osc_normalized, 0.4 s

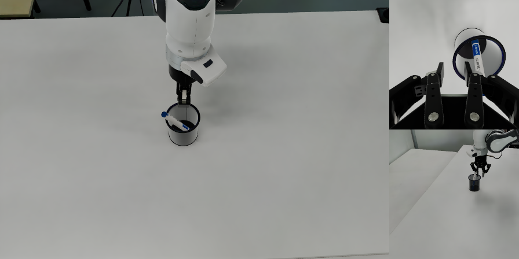R 629 83 126, 0 -7 -100, 100 4 0, 36. Camera 1066 116 852, -43 0 -90, -3 100 2

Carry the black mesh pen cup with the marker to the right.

[0.013, 0.005, -0.208, 0.000, 0.000, 0.000, 0.20]
